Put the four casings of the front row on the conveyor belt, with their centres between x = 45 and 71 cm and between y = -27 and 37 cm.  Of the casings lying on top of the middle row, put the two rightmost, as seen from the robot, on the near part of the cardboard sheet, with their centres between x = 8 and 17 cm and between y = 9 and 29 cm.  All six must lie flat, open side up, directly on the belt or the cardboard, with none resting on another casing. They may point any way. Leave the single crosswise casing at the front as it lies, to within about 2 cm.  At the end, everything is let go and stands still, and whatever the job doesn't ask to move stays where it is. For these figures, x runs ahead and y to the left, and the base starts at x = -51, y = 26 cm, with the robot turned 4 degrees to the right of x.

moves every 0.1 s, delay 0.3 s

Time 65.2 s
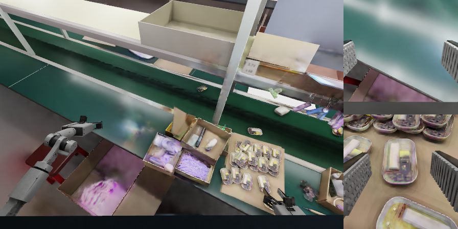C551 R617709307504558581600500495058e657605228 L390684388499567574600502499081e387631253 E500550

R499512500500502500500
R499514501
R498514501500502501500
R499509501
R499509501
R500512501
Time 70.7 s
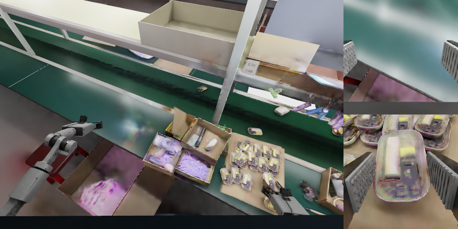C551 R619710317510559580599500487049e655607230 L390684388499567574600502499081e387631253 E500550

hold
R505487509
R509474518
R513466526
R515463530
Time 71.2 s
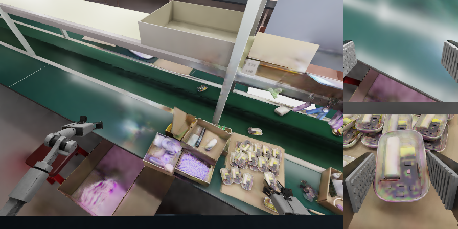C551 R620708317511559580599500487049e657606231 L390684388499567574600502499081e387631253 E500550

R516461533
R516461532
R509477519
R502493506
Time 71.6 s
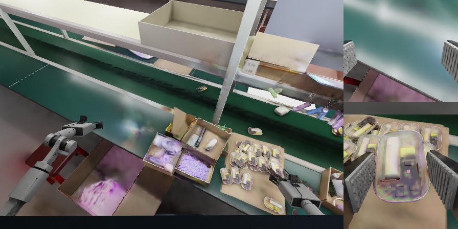C551 R626695327511559580599500486049e665599235 L390684388499567574600502499081e387631253 E500550

hold
hold
hold
R502502503e499502501
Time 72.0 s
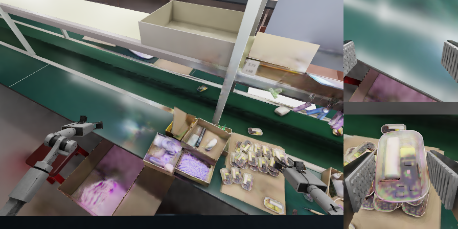C551 R629686336511558581599500486049e670594240 L390684388499567574600502499081e387631253 E500550

R506508511501501499490e496506505
R511516521501502498490e492512512
R515522533501503498490e489517519
R520525542501503498490e486520524
R523526550501504498490e483521529
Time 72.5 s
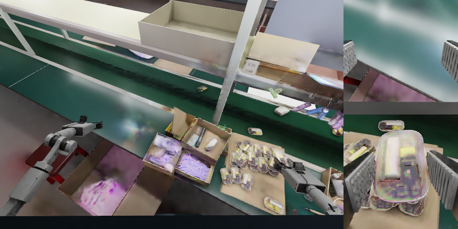C551 R631689337512558580599499486049e669595242 L390684388499567574600502499081e387631253 E500550

R527526554501506498490e479523534
R528524557502507499490e476522538
R528521557501508500490e474520540
R526517555500509500490e473517540
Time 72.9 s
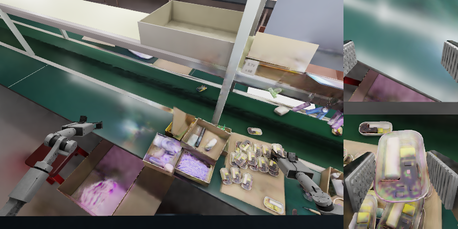C551 R640701355519557580598496480049e663603252 L390684388499567574600502499081e387631253 E500550

R522513550501509502490e472514540
R518511544501509503490e474510537
R515508537500508502490e475507533
R510506529500506503490e479504527
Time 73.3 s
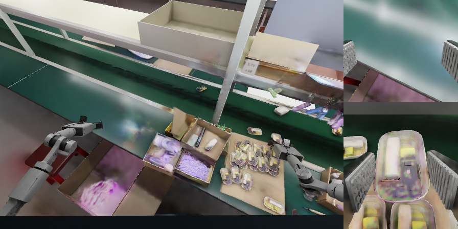C551 R652710378528557577595496468049e652611267 L390684388499567574600502499081e387631253 E500550

R507504521500505503490e485502520
R504501512500503501490e491501512
R500499505e497500505
hold
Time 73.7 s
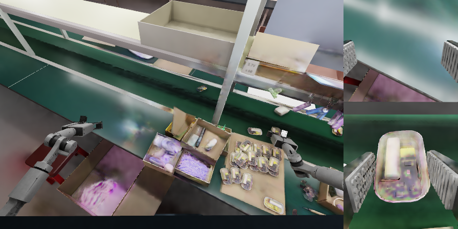C551 R658714392534558574591499458049e643614280 L390684388499567574600502499081e387631253 E500550

hold
hold
hold
R500506500
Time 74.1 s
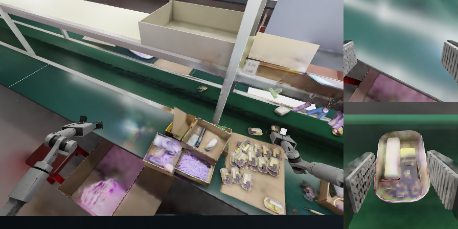C551 R659713394535558574590500457049e640615283 L390684388499567574600502499081e387631253 E500550

R500512501
R499515500
R499514501
R499511501
R499508501
R499507501
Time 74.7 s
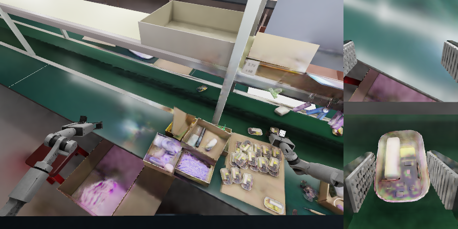C551 R659718394536558573590500456049e637616285 L390684388499567574600502499081e387631253 E500550

R500504501500500500514
R499501501500500500512
R499500500500500500511
hold
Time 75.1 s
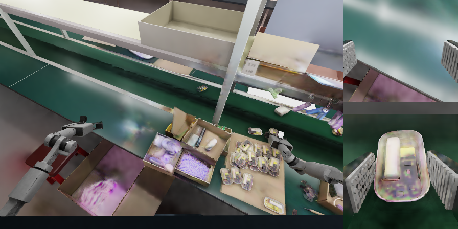C551 R660722394536558573590500456050e633616288 L390684388499567574600502499081e387631253 E500550

hold
hold
hold
R500493500
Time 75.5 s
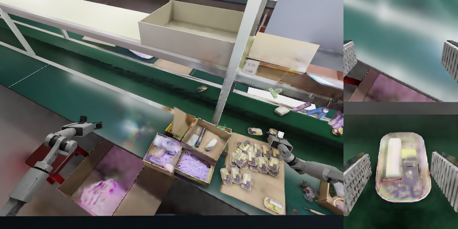C551 R659722394536558573590500456059e633616288 L390684388499567574600502499081e387631253 E500550

R500486500
R499484497
R498483495
R488475484
R481465475
R478464470
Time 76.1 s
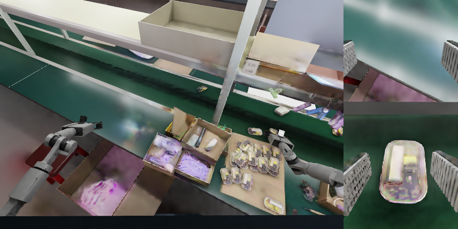C551 R658717394535558573590500457059e638616283 L390684388499567574600502499081e387631253 E500550

R478464470
R478464471
R477464472
R487479484
